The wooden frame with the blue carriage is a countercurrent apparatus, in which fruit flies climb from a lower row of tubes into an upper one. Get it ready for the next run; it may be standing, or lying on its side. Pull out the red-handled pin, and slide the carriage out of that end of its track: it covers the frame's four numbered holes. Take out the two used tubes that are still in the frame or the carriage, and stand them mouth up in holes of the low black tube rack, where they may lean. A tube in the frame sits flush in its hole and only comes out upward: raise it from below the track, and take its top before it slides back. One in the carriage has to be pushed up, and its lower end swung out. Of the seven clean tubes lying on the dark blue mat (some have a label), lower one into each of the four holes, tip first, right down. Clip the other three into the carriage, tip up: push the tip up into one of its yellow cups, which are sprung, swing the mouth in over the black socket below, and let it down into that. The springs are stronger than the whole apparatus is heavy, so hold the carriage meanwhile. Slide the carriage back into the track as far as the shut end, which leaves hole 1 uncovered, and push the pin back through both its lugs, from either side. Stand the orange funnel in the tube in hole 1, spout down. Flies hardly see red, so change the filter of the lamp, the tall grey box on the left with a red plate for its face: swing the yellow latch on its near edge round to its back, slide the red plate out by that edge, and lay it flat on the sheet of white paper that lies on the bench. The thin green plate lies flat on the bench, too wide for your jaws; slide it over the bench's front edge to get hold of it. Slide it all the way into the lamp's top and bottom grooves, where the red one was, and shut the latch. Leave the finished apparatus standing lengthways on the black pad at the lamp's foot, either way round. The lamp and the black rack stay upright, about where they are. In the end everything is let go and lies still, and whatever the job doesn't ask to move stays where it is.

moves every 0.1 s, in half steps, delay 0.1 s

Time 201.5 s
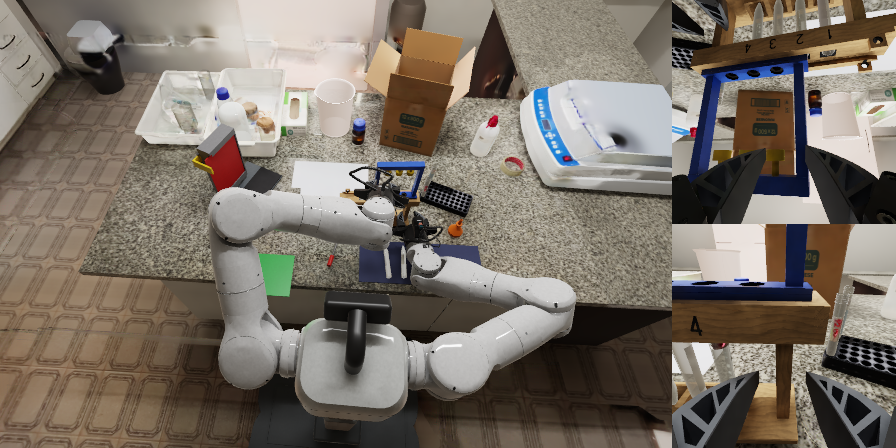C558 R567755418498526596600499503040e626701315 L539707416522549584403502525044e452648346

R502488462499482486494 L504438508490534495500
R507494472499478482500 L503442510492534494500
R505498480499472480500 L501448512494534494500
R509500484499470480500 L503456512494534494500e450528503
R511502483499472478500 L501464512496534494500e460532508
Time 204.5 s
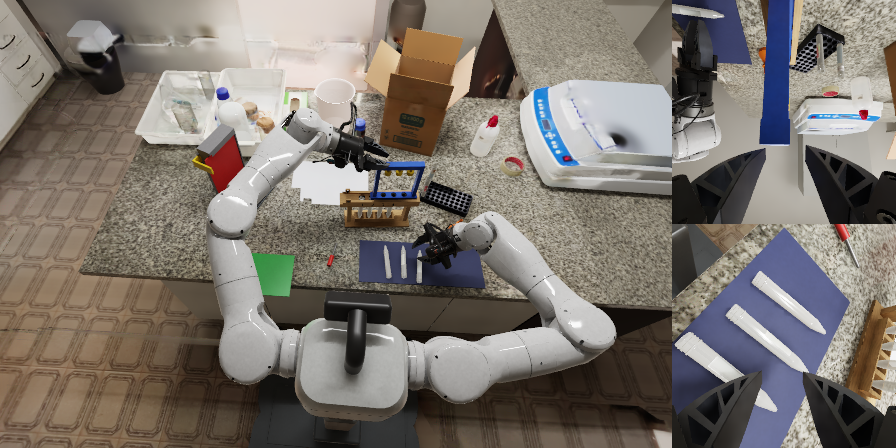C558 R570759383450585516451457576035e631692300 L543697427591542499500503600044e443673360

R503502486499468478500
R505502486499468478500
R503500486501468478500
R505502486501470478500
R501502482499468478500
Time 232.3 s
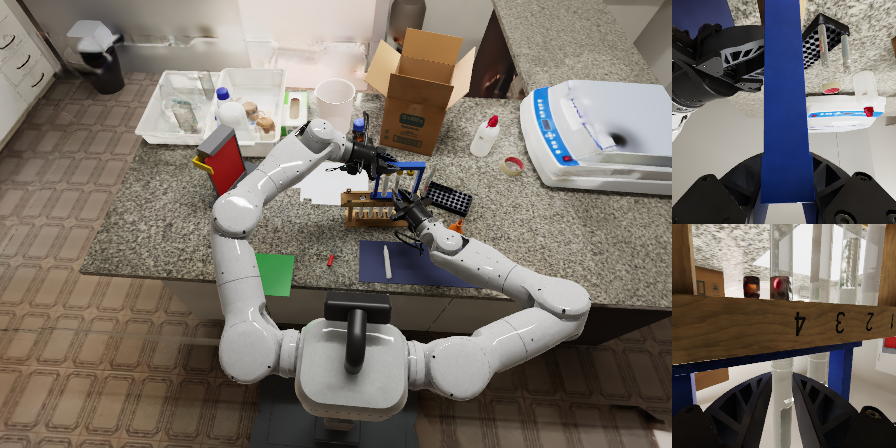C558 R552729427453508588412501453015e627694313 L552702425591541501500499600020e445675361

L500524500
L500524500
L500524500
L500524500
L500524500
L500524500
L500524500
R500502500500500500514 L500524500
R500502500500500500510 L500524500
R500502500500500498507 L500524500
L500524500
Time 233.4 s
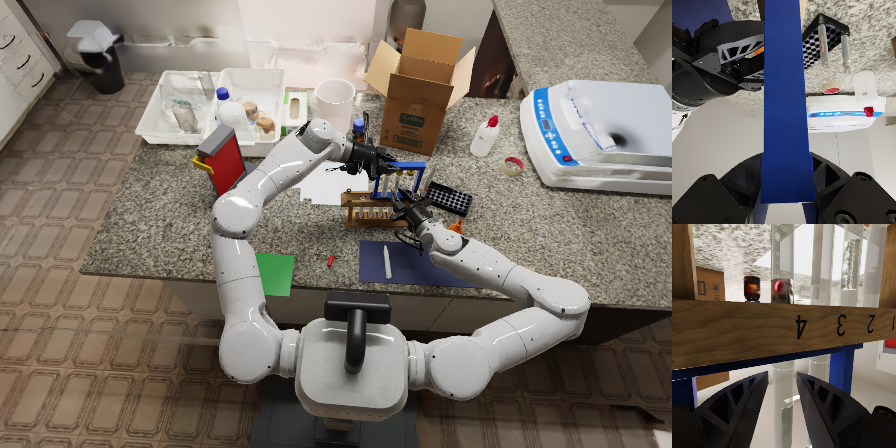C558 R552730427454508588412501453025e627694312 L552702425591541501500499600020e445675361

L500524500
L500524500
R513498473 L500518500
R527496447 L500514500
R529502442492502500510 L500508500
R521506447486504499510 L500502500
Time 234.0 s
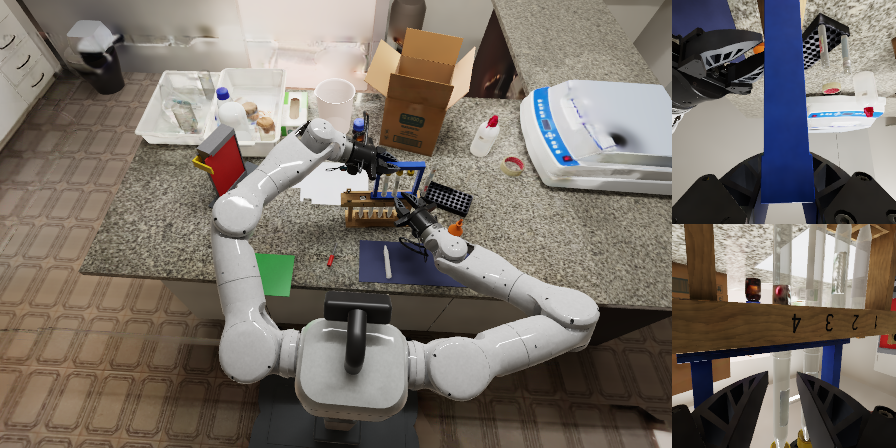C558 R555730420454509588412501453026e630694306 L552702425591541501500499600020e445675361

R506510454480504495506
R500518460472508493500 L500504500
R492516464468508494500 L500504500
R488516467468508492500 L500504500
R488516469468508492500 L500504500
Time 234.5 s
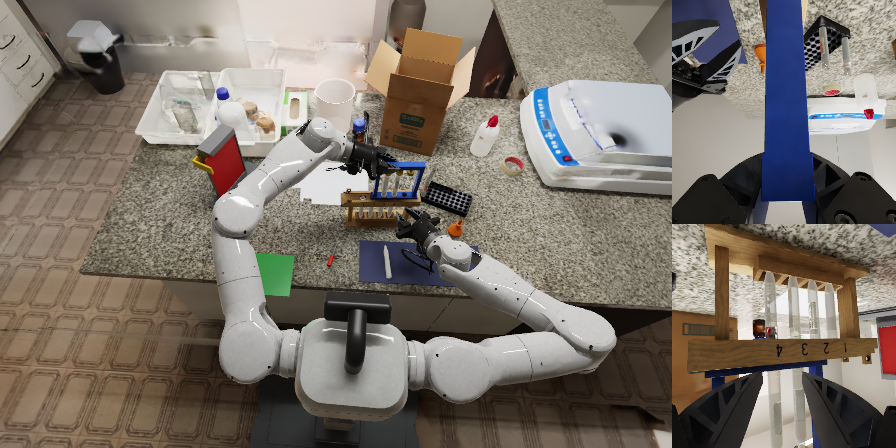C558 R556736409461535585409495460034e632694296 L552702425591542501499500600020e445675361

R486518467468506492500 L500504500
R486518469468506492500 L500504500
R486520469468508492500 L500504500
R486518469467508490500 L500504500
R486520467465506490500 L500504500
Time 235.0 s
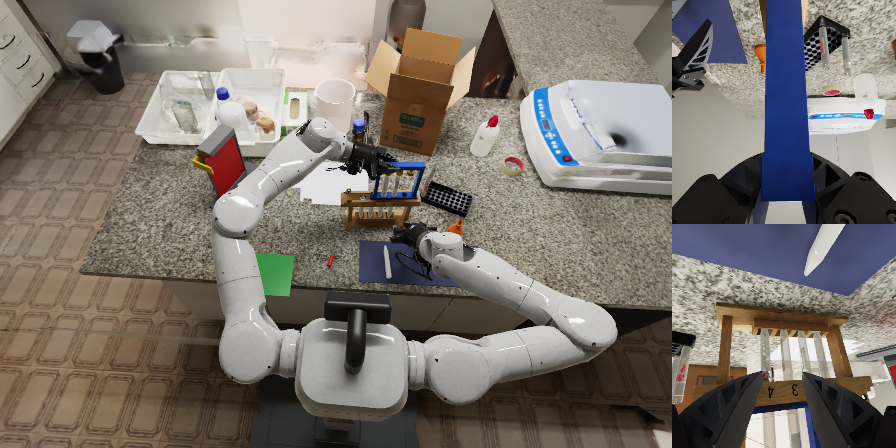C558 R554743400472564571405491471034e631690301 L552702425591542501499500600020e445675361

R487518471467506490500 L500504500
R489520473467508490500 L500504500
R489520471465506490500 L500504500
R491520472465506490500e474478547 L500504500
R491520474468508492500e472480547 L500504500
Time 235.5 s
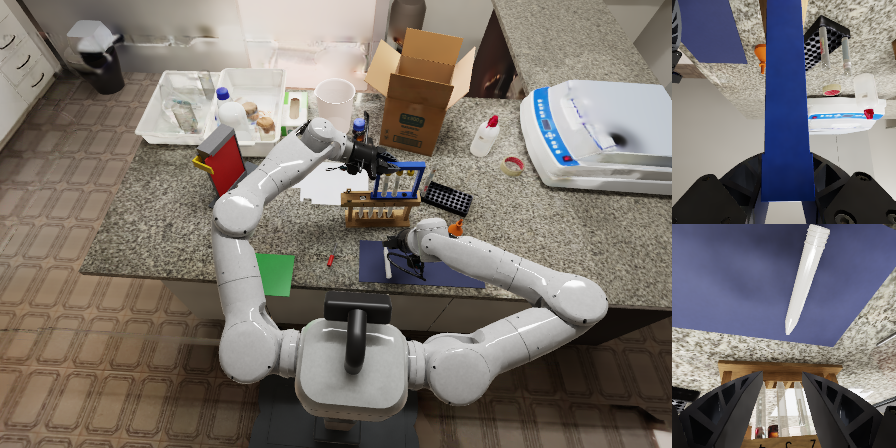C558 R552750391483587547402491481034e625682312 L552702425591542501499500600020e445675361

R487524471466508492500 L500504500
R491524470465508490500 L500504500
R492522470465508490500 L500504500
R493522472469508490500 L500504500
R493518480476506491500 L500504500
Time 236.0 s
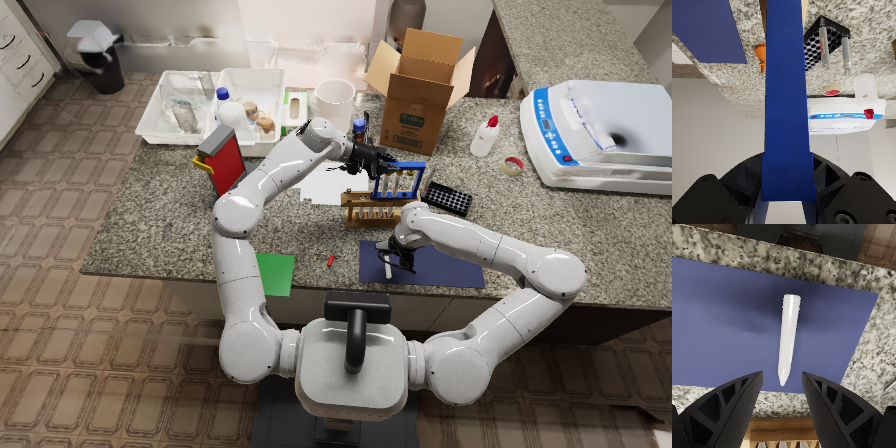C558 R549757382493598517401494491034e617676324 L552702425591542501499500600020e445675361

R495516484478504493500 L500504500
R500510492488502497500 L500504500
R500508494492502498500 L500504500
R497510488488504497500 L500504500
R497510490488504497500 L500504500
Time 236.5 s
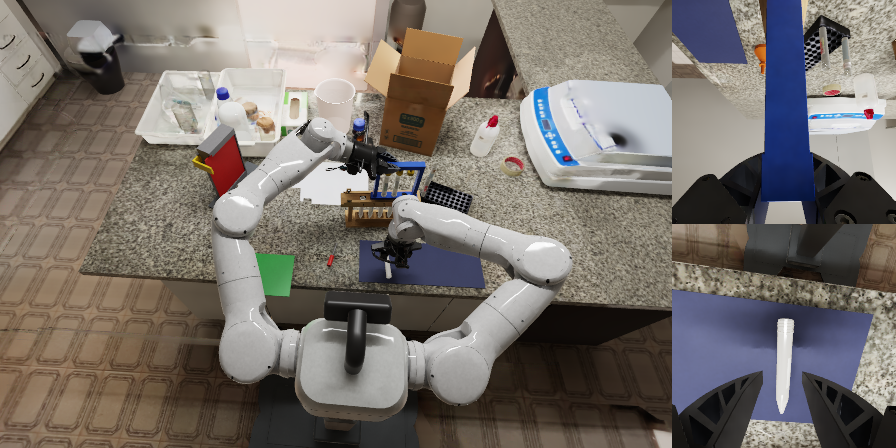C558 R548759378497600502400497495034e611674330 L552702425591542501499500600020e445675361

R498508492490502497500 L500504500
R500508492490502497500 L500504500
R497508490490502497500 L500504500
R500508492492502498500 L500504500
R500506496e488486503 L500504500
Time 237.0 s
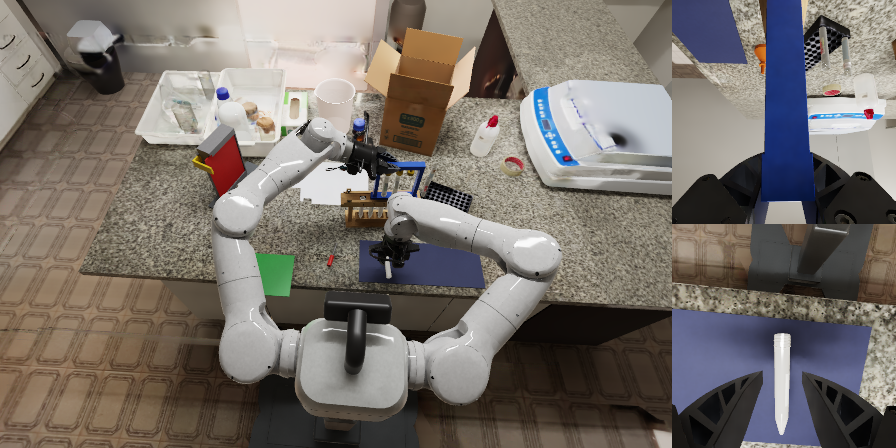C558 R547761375500600492400500498034e608673333 L552702425591542501499500600020e445675361

Re492486500 L500504500
L500504500
L500504500
L500504500
L500504500
L500504500
L500504500
R500520500 L500504500
R500542498 L500504500
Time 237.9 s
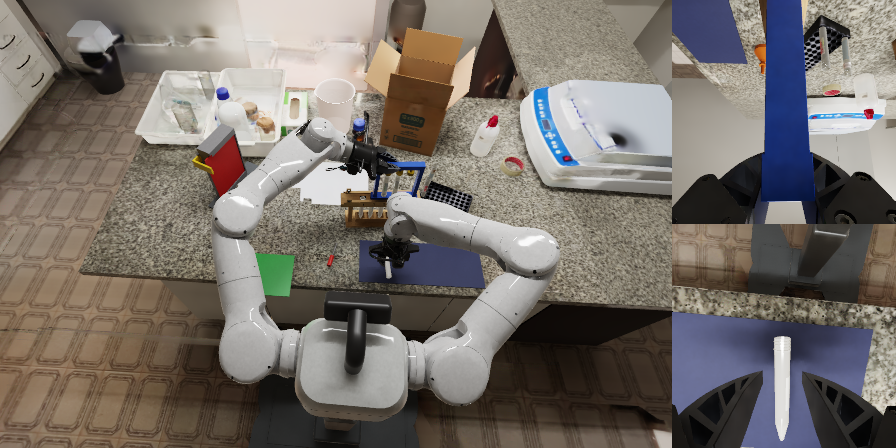C558 R547762375500600491400500498034e606672334 L552702425591542501499500600020e445675361

R502546494 L500504500
R500538492 L500504500
R500526494 L500504500
R500518496 L500504500
R500508498 L500504500
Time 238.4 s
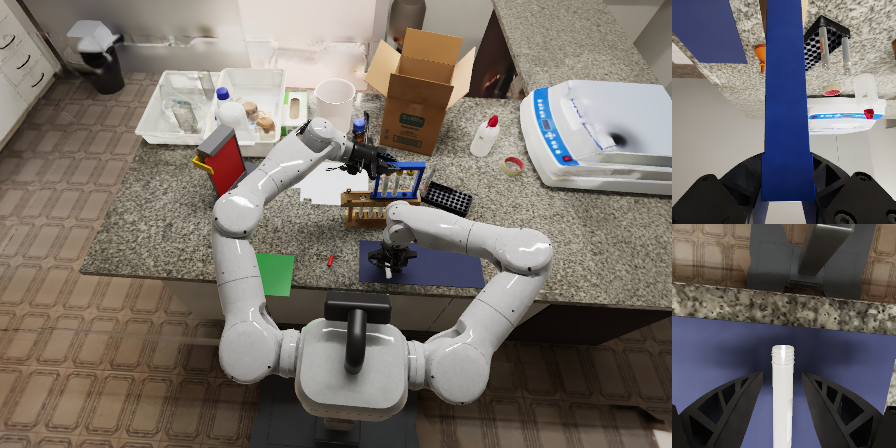C558 R547771374500600491400500498034e606676335 L552702425591542501499500600020e445675361

L500504500
R500502500500502498466 L500504500
R500502500500502498466 L500504500
R500500500500500500481 L500504500
R502500500500500500487 L500504500
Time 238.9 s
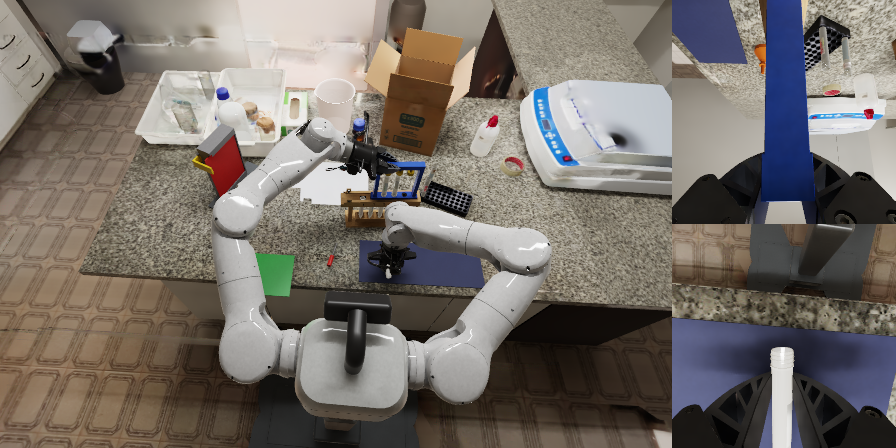C558 R547772374500600491400500498015e606676336 L552702425591542501499500600020e445675361

R500500500500500500487 L500504500
R500500500500500500487 L500504500
R500474496 L500504500
R500448494504500500490 L500504500
R502440508514498501490 L500504500
R507448516518498503490 L500504500
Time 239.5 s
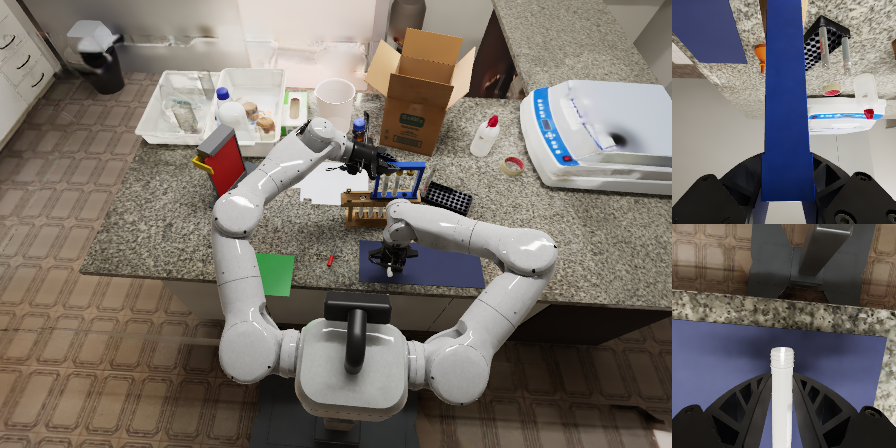C558 R548765374500600493400500498015e608673333 L552702425591542501499500600020e445675361

R511460527526496503490 L500504500
R514468535534496504490 L500504500
R512472533536496506490 L500504500
R514470535536496504490 L500504500
R514470535536494504490 L500504500
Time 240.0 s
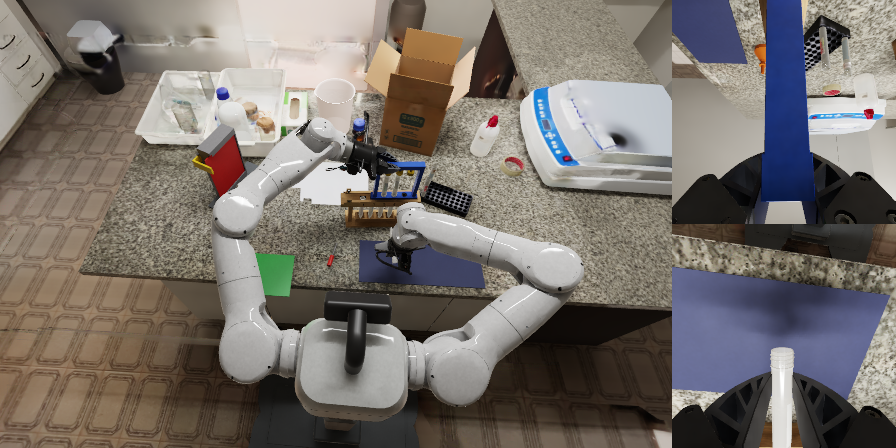C558 R551756382498598521400499494015e616673324 L552702425591542501499500600020e445675361

R514472535536494506490 L500504500
R514474533534496506490 L500504500
R516472533534496504490 L500504500
R516474533536496504490 L500504500
R516476533536496506490 L500504500
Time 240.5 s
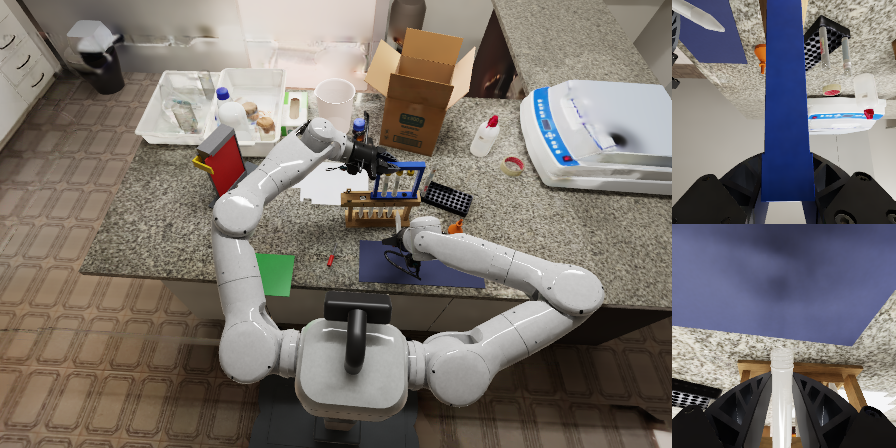C558 R555749392493586550401498489015e623678315 L552702425591542501499500600020e445675361

R516478531534496506490 L500508500
R516478533534496504490 L500512500
R516478533534496504490 L500512500
R516478531532496504490 L500510500
R516480531530496504490 L500510500
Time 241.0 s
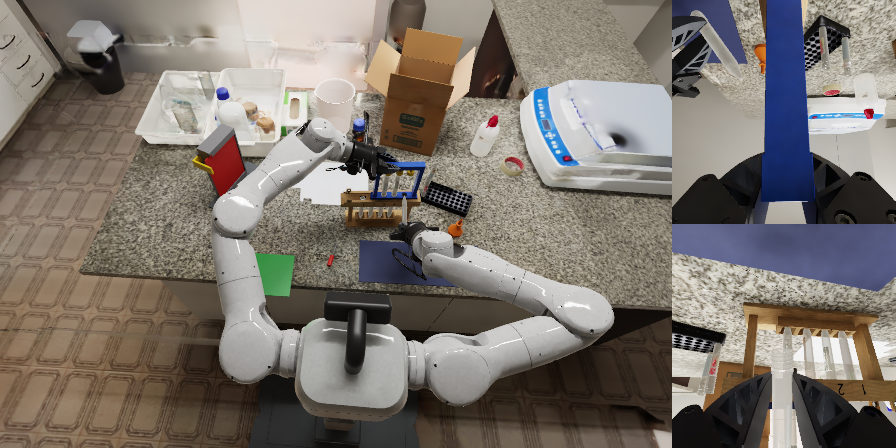C558 R559741403487561578401499484015e629686305 L552702425591541501499500600020e445675361

R516480533530496504490 L500512500
R514486537522498503490 L500512500
R512492537514500503490 L500510500
R505494526508498502490 L500510500
R501500520 L500510500
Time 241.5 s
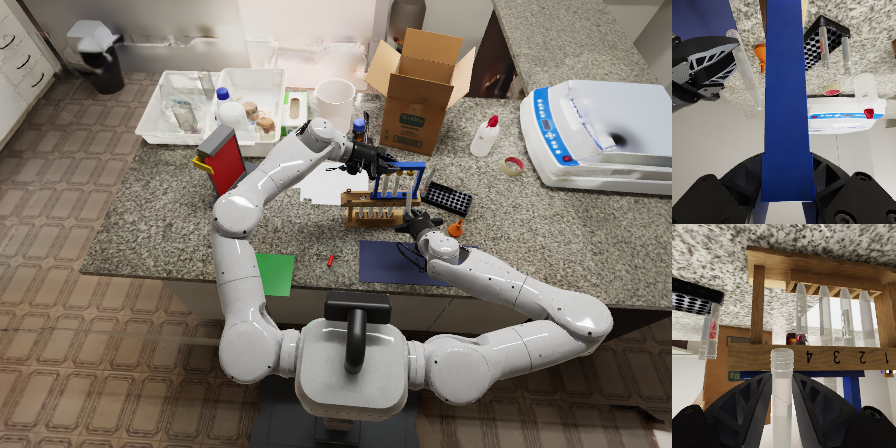C558 R562736412483543589402500481015e630689303 L552702425591541501499499600020e445675361

R499498522 L500512500
R499496522 L500512500
R499496518 L500510500
R499496514 L500510500
R499494510 L500512500
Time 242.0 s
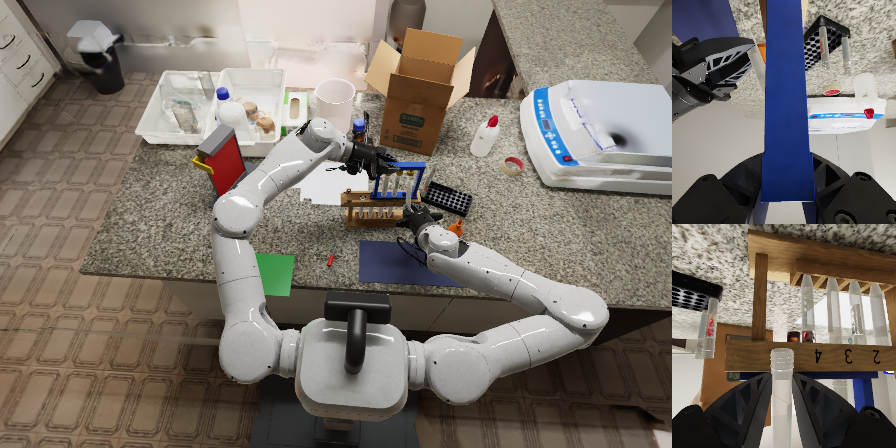C558 R562736417483542589402500481015e629688306 L552702425591541501500499600020e445675361

R499490510 L500512500
R499488510 L500510500
R499488510 L500510500
R498490506 L500512500
R498494504 L500512500
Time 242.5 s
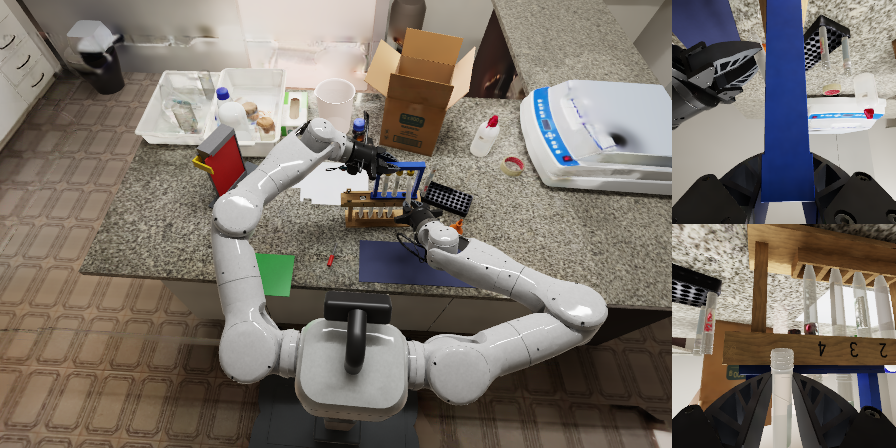C558 R562735419483542589402500481015e628687308 L552702425591541501500499600020e445675361

R500496502 L500510500
L500510500
L500512500
L500512500
L500510500
L500510500
L500512500
R500492500 L500512500
R500484500 L500510500
R498478500502502500490 L500510500
R498478500 L500512500
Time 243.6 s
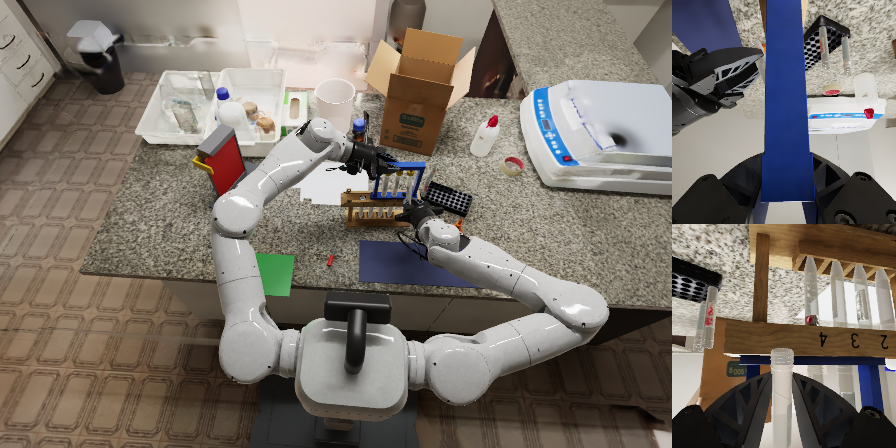C558 R563732420483542589402500481015e628686307 L552702425591541501500499600020e445675361

R496480500504500502490 L500512500
R496478502506498502490 L500510500
R498476504508500502490 L500510500
R498474506508500502490 L500512500
R498482504506500502490 L500512500
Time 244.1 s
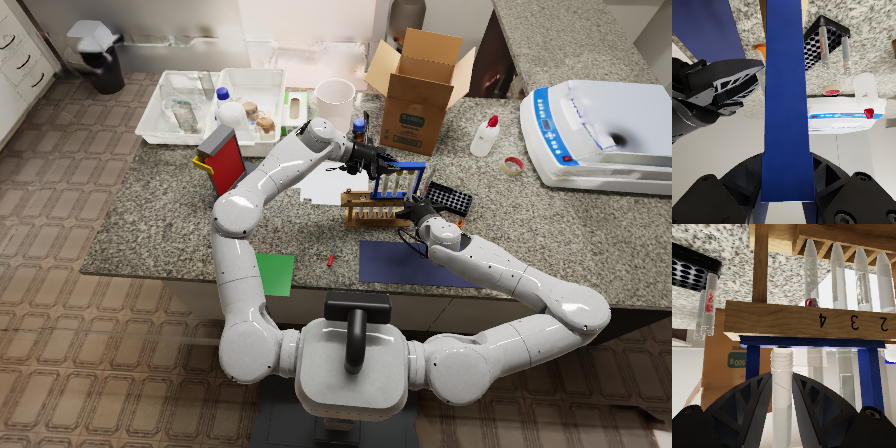C558 R562728420483539590402500481015e629686307 L552702425591541501500499600020e445675361

R498486502 L500510500
R498490502 L500510500
R498492502 L500512500
R498492502 L500512500
R498492502 L500510500
R498494500 L500510500
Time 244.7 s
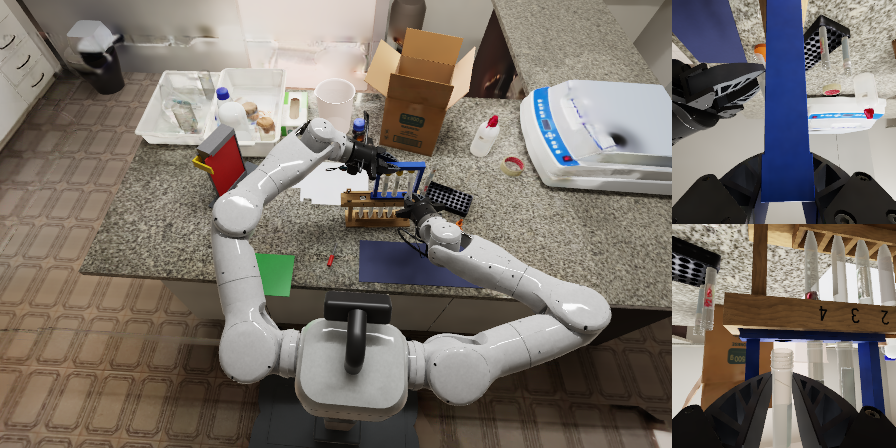C558 R562727420483538591402500481015e629686307 L552702425591541501500499600020e445675361

R498496500 L500512500
L500512500
L500510500
R497500510512500501490 L500510500
R495504518522500503490 L500512500
R497504512516500503490 L500512500
R499504510512500503490 L502510500
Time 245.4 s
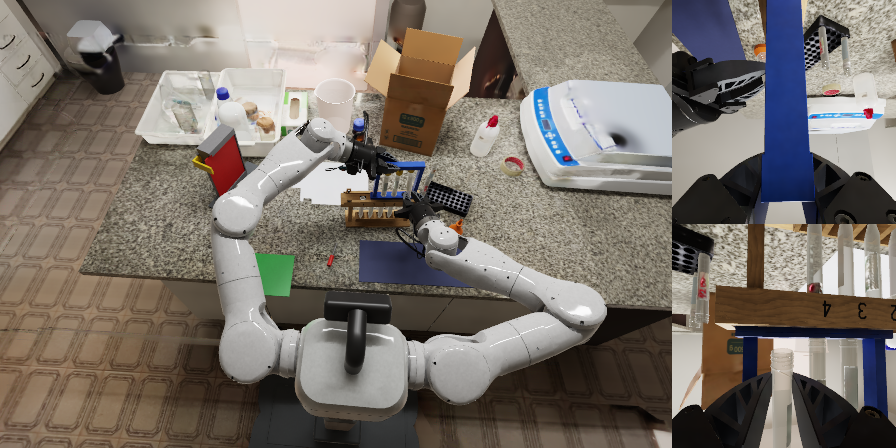C558 R562727422482528594402500481015e628687308 L552702425591541501499499600020e445675361

R499504512516500503490 L502510500
R499506514516500501490 L502512500
R499506514516500501490 L500512500
R499506514516500503490 L500510500
R499508512514500503490 L502510500
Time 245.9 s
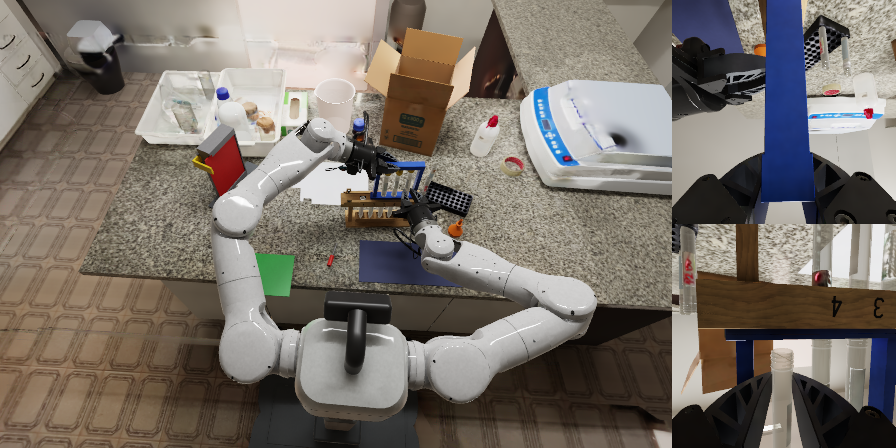C558 R561727425481513597402500481015e627690312 L552702425591541501499499600020e445675361

R500508508508500500490 L502512500
R500508502 L500512500
R500506500 L500510500
R500506500 L502510500
R502506500 L502512500
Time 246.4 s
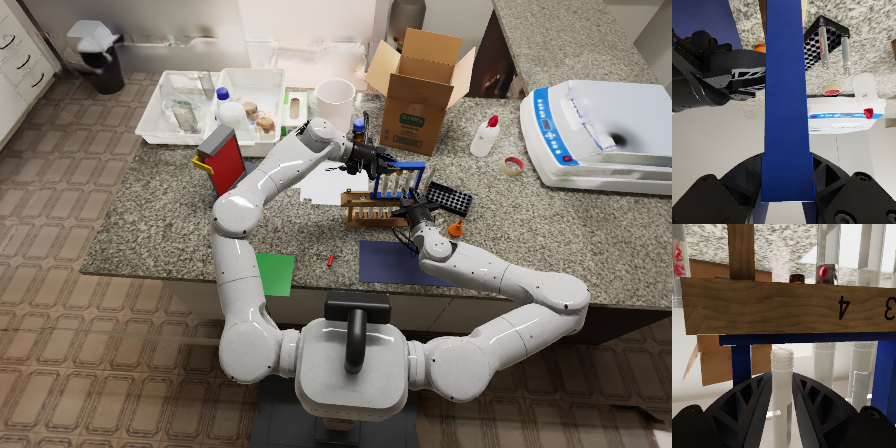C558 R561727427481507598402501481015e626691315 L552702425591541501499499600020e445675361

R502506500 L500512500
R500506500 L500510500
L502510500
L502512500
L500512500
L500510500
R500504500 L502510500
R500506500 L502512500
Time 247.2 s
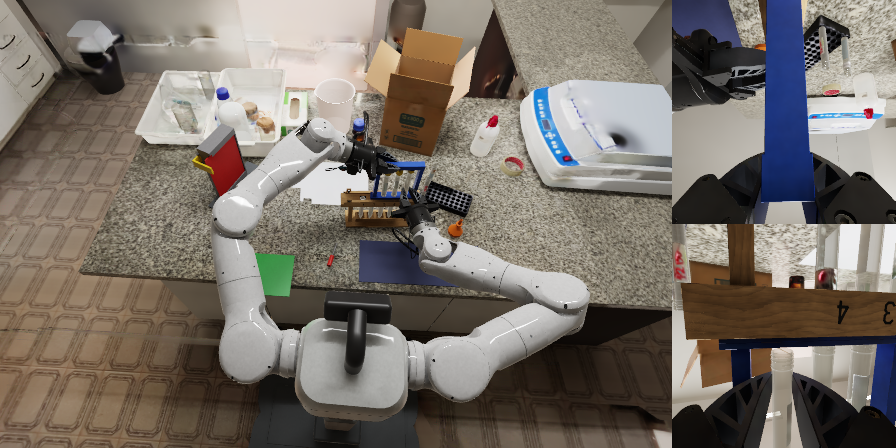C558 R561728427481508598402501481015e626691315 L552702425591541501499499600020e445675361

R500508500 L500512500
R500512500 L500510500
R500510500 L502510500
R500508500 L502512500
R500508500 L500512500
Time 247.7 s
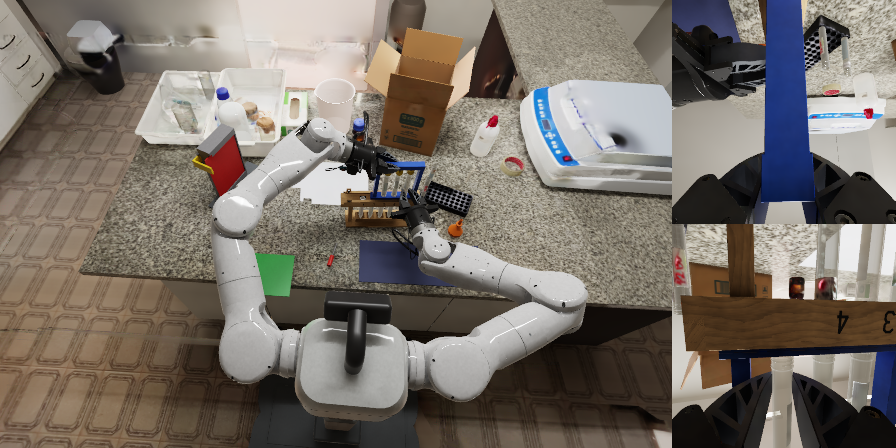C558 R561729427481507598402501481015e625691316 L552702425591541501499499600020e445675361

R502506500 L500510500
L502510500
L502512500
L500512500
L500510500
L500510500
R500500500500500502514 L500512500
R500500500500500502508 L500512500
R500500500500500500505 L500510500
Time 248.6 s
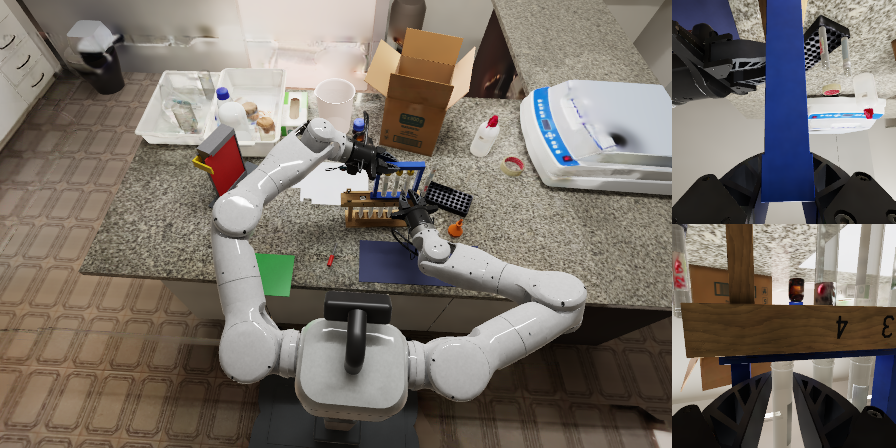C558 R561730427481507598402500481020e626691315 L552702425591541501499499600020e445675361

L502510500
L502512500
L500512500
R504500470 L500506500
R509496441 L500502500
R499498442494498506485 L500502500500500500526
R484498453489496513485 L500502500500500500526
